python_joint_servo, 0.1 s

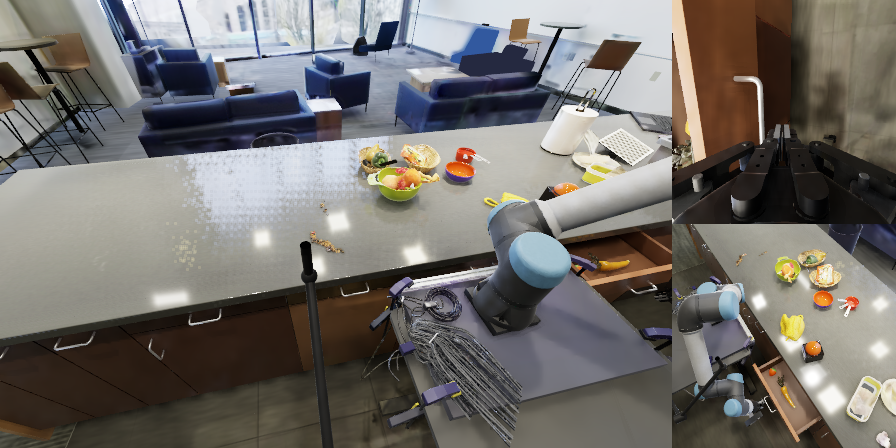R joints -295 -41 95 -134 -69 -26, -58 -647 -72, 40 -1 -92, -92 2 -40, 1. Camera -269 543 721, 71 -17 -68, -24 -97 0
arm.servo_j([-5.154, -0.722, 1.658, -2.335, -1.196, -0.450])
arm.gripper.move(0.001)

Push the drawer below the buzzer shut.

arm.servo_j([-5.156, -0.710, 1.652, -2.330, -1.195, -0.454])
arm.gripper.move(0.000)
